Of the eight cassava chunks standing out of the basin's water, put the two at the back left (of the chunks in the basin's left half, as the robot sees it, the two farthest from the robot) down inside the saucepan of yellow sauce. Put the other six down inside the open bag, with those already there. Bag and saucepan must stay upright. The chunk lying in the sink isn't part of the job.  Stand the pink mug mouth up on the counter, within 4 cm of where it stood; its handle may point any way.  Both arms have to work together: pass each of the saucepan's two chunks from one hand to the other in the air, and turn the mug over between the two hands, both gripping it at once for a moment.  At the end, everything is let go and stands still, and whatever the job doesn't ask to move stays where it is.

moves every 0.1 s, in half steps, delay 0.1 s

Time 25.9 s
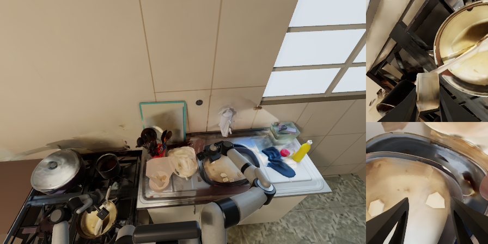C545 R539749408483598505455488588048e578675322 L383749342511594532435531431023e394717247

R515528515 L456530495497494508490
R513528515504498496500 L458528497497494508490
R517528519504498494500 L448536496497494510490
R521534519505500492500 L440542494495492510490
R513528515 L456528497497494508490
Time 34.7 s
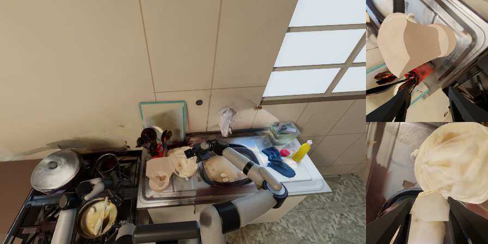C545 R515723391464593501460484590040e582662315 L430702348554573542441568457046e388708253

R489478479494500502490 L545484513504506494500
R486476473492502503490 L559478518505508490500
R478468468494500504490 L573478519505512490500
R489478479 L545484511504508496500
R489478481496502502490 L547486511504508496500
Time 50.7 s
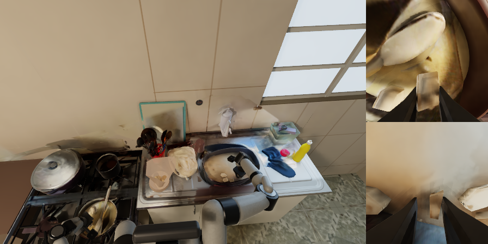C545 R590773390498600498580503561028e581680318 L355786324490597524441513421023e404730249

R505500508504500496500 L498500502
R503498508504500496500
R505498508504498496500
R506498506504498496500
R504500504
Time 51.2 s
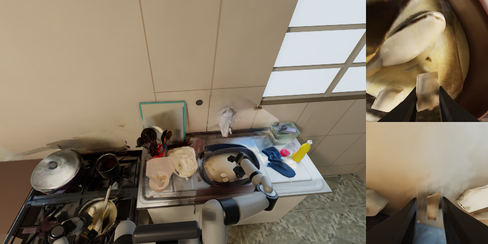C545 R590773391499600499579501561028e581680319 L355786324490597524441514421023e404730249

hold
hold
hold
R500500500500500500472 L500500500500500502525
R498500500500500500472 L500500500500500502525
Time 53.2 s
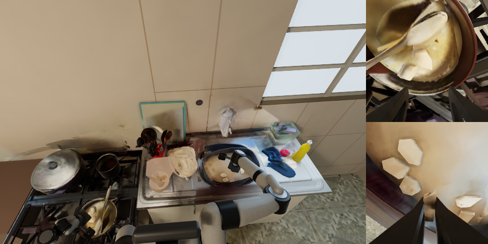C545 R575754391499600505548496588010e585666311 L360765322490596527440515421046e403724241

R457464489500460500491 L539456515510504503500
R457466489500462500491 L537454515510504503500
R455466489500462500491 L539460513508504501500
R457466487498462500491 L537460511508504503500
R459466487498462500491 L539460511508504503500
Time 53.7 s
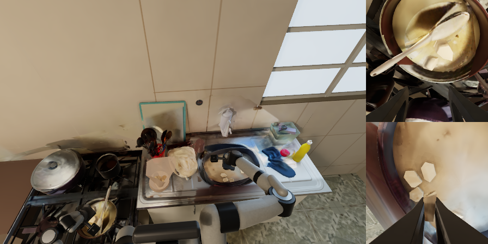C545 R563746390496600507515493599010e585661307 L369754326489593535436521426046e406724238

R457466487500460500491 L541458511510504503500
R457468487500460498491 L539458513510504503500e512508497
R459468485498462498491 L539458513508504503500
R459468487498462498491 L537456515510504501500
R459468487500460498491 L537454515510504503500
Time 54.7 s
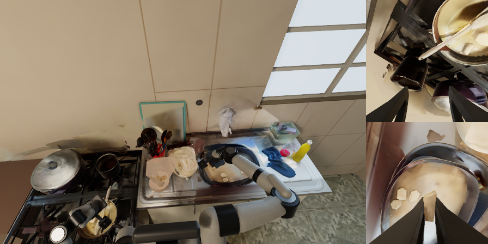C545 R539732386490599507449488585010e585656305 L389733333490586551429530436046e409724236

R456466493500460496491 L537454515510504503500
R454466493502460496491 L539454515510504503500
R456466495502460496491 L539454515508504503500
R460468495502460494491 L537454515508506503500
R460468495502460494491 L535452514510506503500
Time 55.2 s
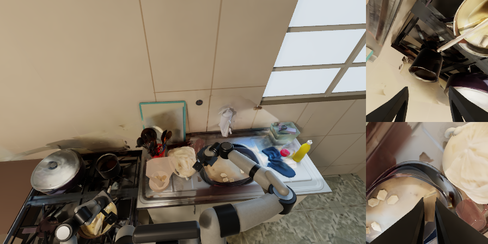C545 R526724384486599505422486561010e583656308 L399721337491581558427534441046e408723237

R462468495502462496491 L535450516510506503500
R462468497504462496491 L537456515508508503500
R460470497502462496491 L535454512508508503500
R458472497502460496491 L533450512510506503500
R458474497502460496491 L529448512510506501500
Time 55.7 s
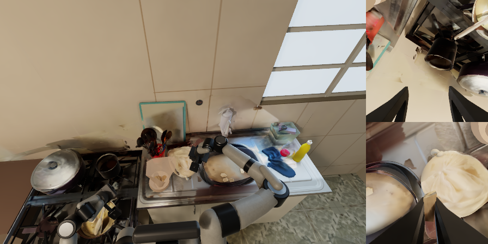C545 R514717382484599503406484530010e580658315 L406708340491575565424537447046e403716237

R458474495502462496491 L527446512510508501500
R456474495500462498491 L521442513510506503500e477500537
R456476497500460498491 L517438513510504505500e477498541
R452476497502460498491e455488539 L515436511512504503500
R448476496502462498491e447478537 L513438509510506503500
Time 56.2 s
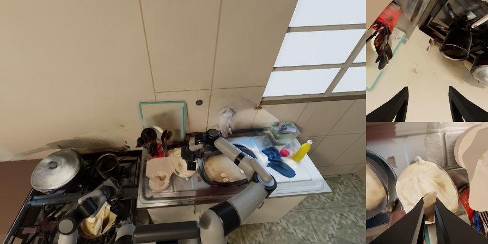C545 R503712381483598498402483496010e573661324 L413695343494570571420539455046e398714243

R436472494502466500491 L505442508510504503500
R426474493502472502491 L505448508508504503500
R436482492502476498491 L506456504508502501500
R450484497502486496491e453468517 L502462504506502500500
R462486497502494496491e460458505 L500472502
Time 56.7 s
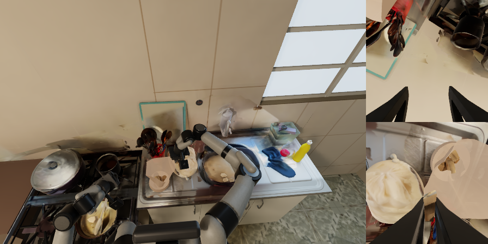C545 R486708379483598494406481472010e561658332 L415683345496565576418541461046e393710249

R466486498 L500476502504500500500
R470486500 L502480502
R476494500 L500482502504500500500
R482496501e480478499 L500484500
R484496501e480474497 L500486500
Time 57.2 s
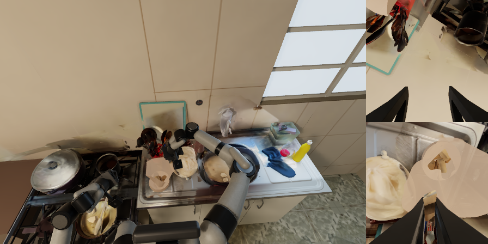C545 R480706377483598493407481470010e556654334 L416680346496564577417541462046e391708251

R484490503 L500488500502502500500
R484490503 L498488500
R484494503 L500488500
R490496505 L502490500
R496496506 L500494500
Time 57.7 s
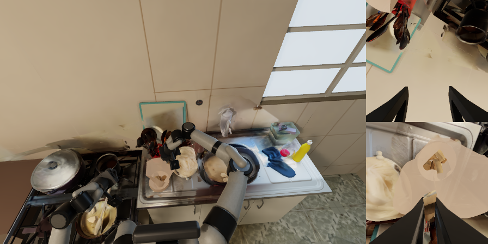C545 R476706377483598493407482469010e553651334 L416677346497563578417542463046e390707252

R500496506e494488498 L498496500
R500496506e494488496 L498496500
R500496504 L496496500
L498496500
hold
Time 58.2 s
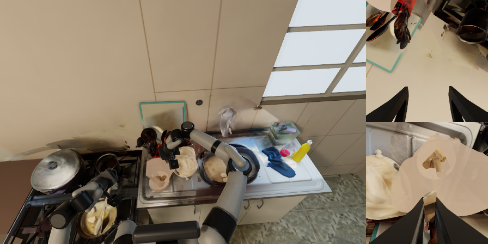C545 R476705377483598494406482470010e552650334 L416677346497563578417542463046e390707252

hold
hold
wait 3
R490526499
R482550499
R476572492
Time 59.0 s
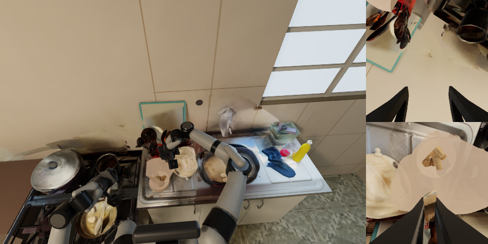C545 R475706378483598496406482471010e551651334 L416677346497563578417542463046e390707252

R475580488498496500491
R473576490
R482546493
R483546491
R478558495500498502491
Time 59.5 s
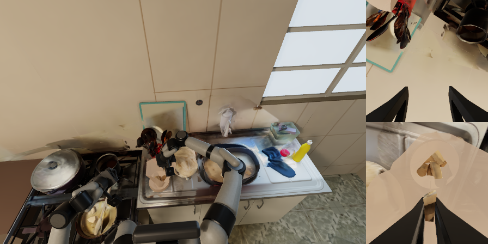C545 R470722378483598495406482470010e549660338 L416677346497563578417542463046e390707252

R471574490
R483552489
R482546493
R484548499
R480554497
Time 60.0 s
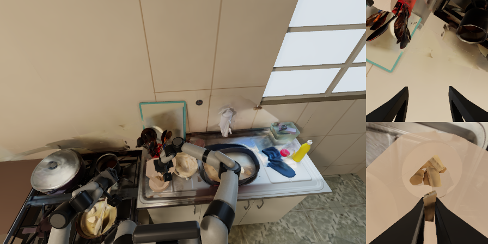C545 R465735377483598495407482469010e547667340 L416677346497563578417542463046e390707252

R484548493498498502491
R492528495
R494524496
R492524499
R492526497
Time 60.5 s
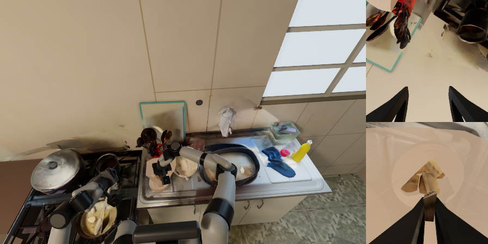C545 R462743376482598495407481469010e545673342 L416677346497563578417542463046e390707252

R494522496
R496518498
R496518498
R496518498
R496520498
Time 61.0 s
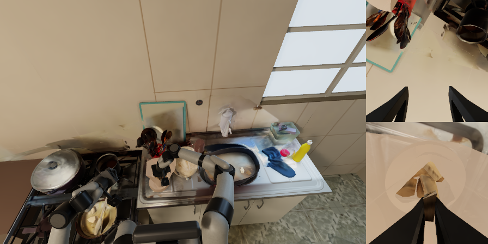C545 R461747376482598495407481469010e543675342 L416677346497563578417542463046e390707252

R498514498
R500508498
R500504498
hold
hold
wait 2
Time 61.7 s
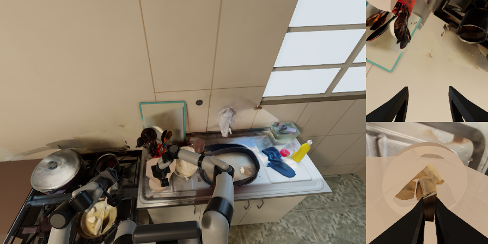C545 R460749376482598494407481469010e543677343 L416677346497563578417542463046e390707252

hold
hold
R500500500500500500514
R500500500500500500510
R500500500500500500508
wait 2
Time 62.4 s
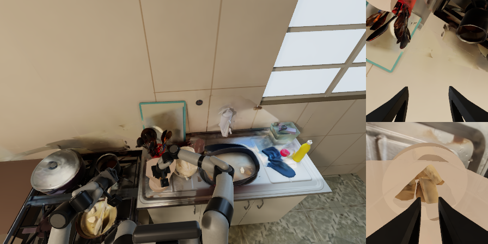C545 R460749376482598494407481469019e543677342 L416677346497563578417542463046e390707252

hold
R510474501
R520446501
R536408502
R547384511
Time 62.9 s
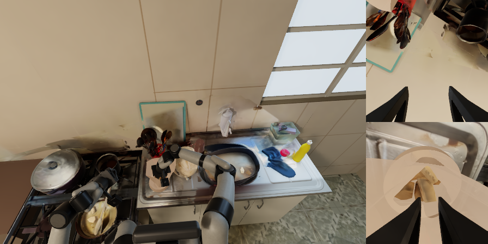C545 R461744375480598492407479469019e545673342 L416677346497563578417542463046e390707252

R551374513502498494500
R551376511502498494500
R561384512504504494500
R575392517504512494500
R585432516505520492500
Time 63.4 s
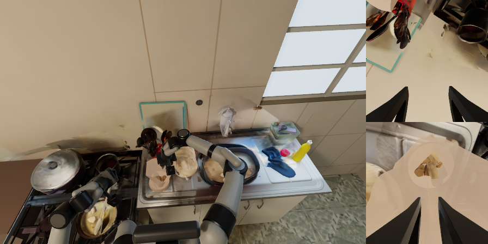C545 R474713377480598493406479473019e553656335 L416677346497563578417542463046e390707252

R583468512505526492500
R576488509501526492500
R576502509500524494500
R573506511502520494500
R578510509502520494500
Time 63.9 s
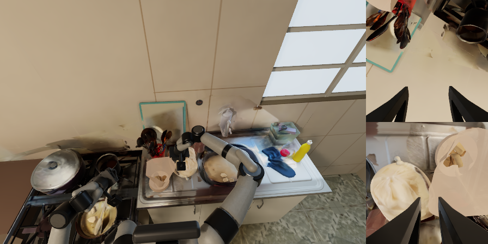C545 R492710380485599498402485491019e562649326 L416677346497563578417542463046e390707252

R553506510502514496500
R549512509504506496500
R553520510504502496500
R568528509502502496500
R554524504
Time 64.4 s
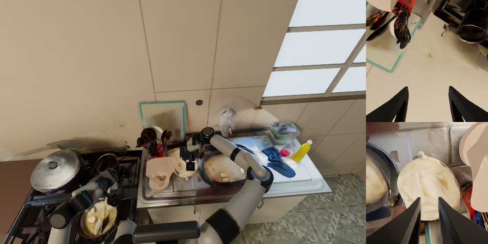C545 R505714383488599503401488498019e568648322 L416677346497563578417542463046e390707252

R552524506502500496500
R557526510504498496500
R567532511502498496500
R550522507
R547520509502500498500
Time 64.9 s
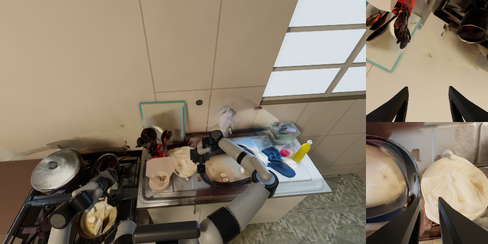C545 R521723385493600504400493498019e572652319 L416677346497563578417542463046e390707252

R555522510504498496500
R569532511504498494500
R552522506e519518491
R548520505502500498500
R558526508502498496500
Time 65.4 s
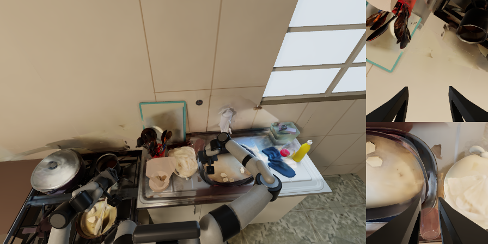C545 R533729388496600508400496496019e576655318 L416677346497563578417542463046e390707252

R568536507502498496500
R550524505
R550522505502500496500
R555524510
R568532509502500496500
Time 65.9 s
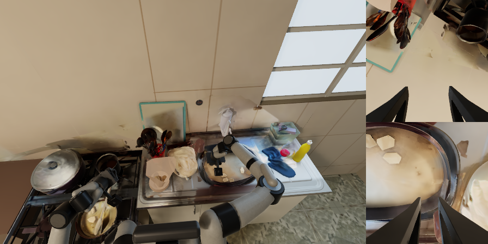C545 R545736390499599511400500495019e579659317 L416677346497563578417542463046e390707252

R554526502
R550524501500500496500
R555524510502498496500
R570532509502500494500
R552526500
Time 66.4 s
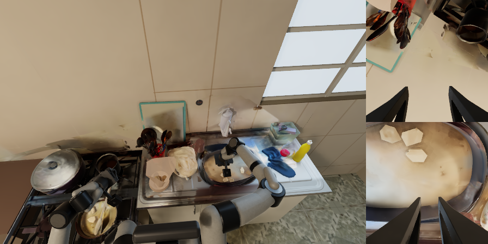C545 R561744394504599515400505494019e581665316 L416677346497563578417542463046e390707252

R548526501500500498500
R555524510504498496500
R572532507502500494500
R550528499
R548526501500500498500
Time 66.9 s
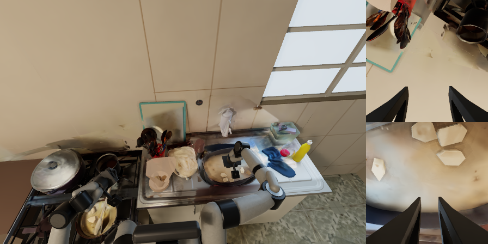C545 R573750396507598517401508494019e583670316 L416677346497563578417542463046e390707252

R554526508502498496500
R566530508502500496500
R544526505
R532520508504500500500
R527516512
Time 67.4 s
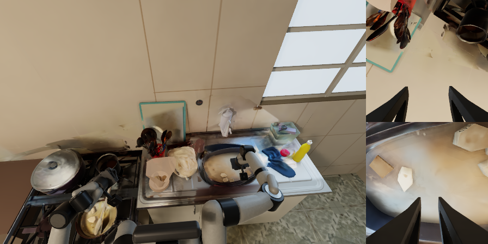C545 R587758397510598519401512493019e583675317 L416677346497563578417542463046e390707252

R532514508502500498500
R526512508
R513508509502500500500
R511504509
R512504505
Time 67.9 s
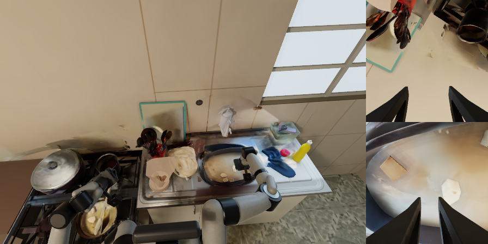C545 R593761398512597519401514493019e583678317 L416677346497563578417542463046e390707252

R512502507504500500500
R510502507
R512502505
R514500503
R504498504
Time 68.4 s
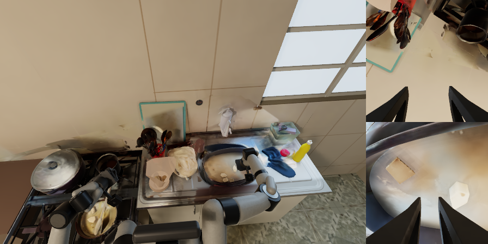C545 R596763398513597521401514493019e582679318 L416677346497563578417542463046e390707252

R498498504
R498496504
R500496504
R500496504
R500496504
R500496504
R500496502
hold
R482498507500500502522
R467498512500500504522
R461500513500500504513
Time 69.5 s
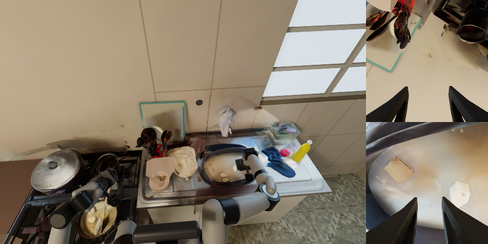C545 R594763399510597521401512493033e582680318 L416677346497563578417542463046e390707252

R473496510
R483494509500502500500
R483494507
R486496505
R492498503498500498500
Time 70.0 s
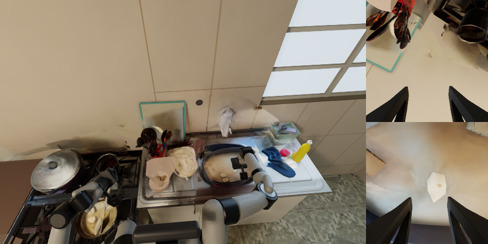C545 R587763402506597521401508493040e581681320 L416677346497563578417542463046e390707252

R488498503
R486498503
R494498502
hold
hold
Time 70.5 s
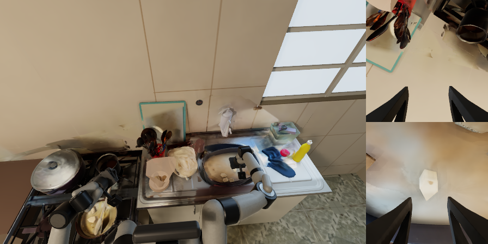C545 R584763403505598521401507493040e580681321 L416677346497563578417542463046e390707252

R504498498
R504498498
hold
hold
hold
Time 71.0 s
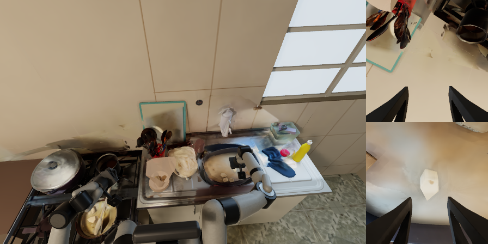C545 R585763403507598521401508493040e580681321 L416677346497563578417542463046e390707252

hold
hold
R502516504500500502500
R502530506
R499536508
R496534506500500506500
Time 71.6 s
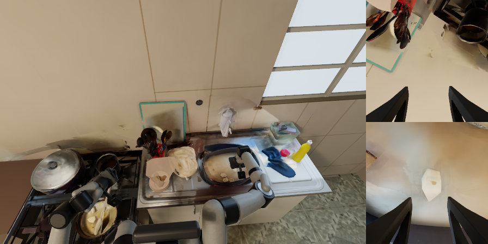C545 R585765404508597521401510493040e579682322 L416677346497563578417542463046e390707252

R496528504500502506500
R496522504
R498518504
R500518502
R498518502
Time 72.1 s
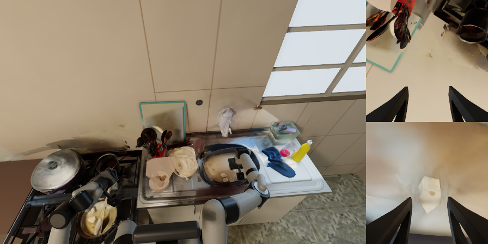C545 R585770405508598520401509494040e576686325 L416677346497563578417542463046e390707252

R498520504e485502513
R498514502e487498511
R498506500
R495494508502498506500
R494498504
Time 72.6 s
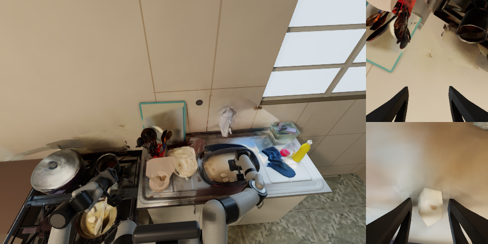C545 R586774405507598519401509494040e574686326 L416677346497563578417542463046e390707252

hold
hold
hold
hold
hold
